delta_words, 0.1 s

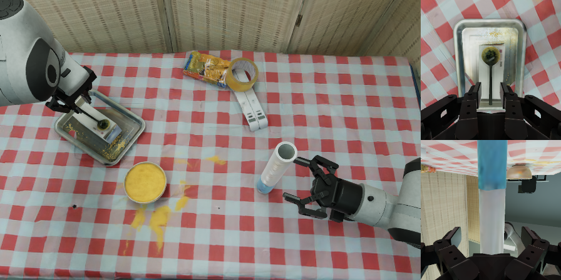R 185 719 193, -93 -1 36, -36 0 -93, 85. L -353 708 395, -1 100 0, -56 0 -83, 28. Camera 864, -1 93 38, 100 1 0

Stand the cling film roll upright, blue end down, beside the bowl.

R right 32 up 1 near 13 tipaway 0 open 1 L right 0
